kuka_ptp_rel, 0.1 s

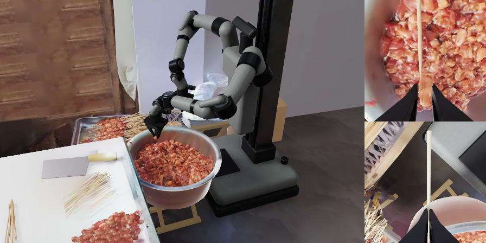R joints -71 69 -91 -129 -85 -58 -28, 229 -171 459, 0 1 -100, -66 75 1, 1. L joints -58 30 -70 -102 -27 14 -79, 423 3 458, 0 1 -100, -65 76 1, 16. Camera 825 1505 1601, -28 -78 -56, -94 33 0

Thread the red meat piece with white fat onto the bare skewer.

R: GRIP(0.0)
L: PTP_REL {A1 -0.04, A2 -0.06, A3 -0.19, A4 -0.32, A5 0.00, A6 0.80, A7 -0.12}
L: GRIP(13.6)
